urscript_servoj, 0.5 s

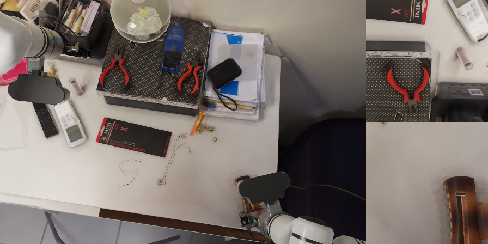R joints 36 97 -125 -131 -138 -107 240, 248 -127 23, 24 9 -97, 36 -93 0, 37. L joints -61 -60 108 65 107 83 -22, 528 326 210, 47 1 -88, 0 100 1, 44. Camera 121 27 889, 37 5 -93, 13 -99 0
servoj([0.6339, 1.6965, -2.1801, -2.2847, -2.4133, -1.8686, 4.1848]) # right
rq_move(101) # right
servoj([-1.0614, -1.0423, 1.8897, 1.1392, 1.8654, 1.4510, -0.3814]) # left
rq_move(74) # left

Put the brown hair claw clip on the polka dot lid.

servoj([0.9024, 1.7462, -1.9896, -2.1443, -2.2407, -1.9971, 4.2253]) # right
rq_move(255) # right
